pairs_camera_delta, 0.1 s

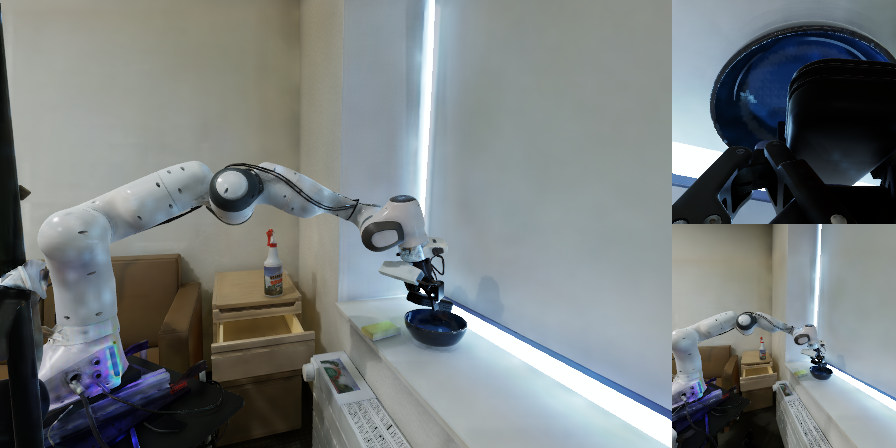R 275 242 1005, 28 90 33, -58 -11 81, 55. Camera 528, 2 -99 -12

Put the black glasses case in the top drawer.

position x=-10 y=-3 z=-4 rotation rx=-1.0 ry=+0.3 rz=+0.7 grip=-40
